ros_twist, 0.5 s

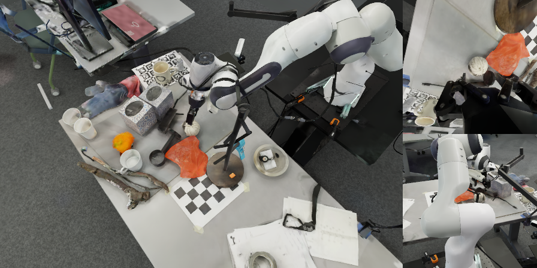R 635 -372 125, 16 -4 -99, 87 47 13, 87. Camera 1023 101 1128, -31 -34 -89, -73 68 0

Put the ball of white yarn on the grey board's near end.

twist: {linear: {x: 0.001, y: 0.001, z: -0.001}, angular: {x: 0.00, y: 0.00, z: 0.00}}
gripper: {position: 0.087}
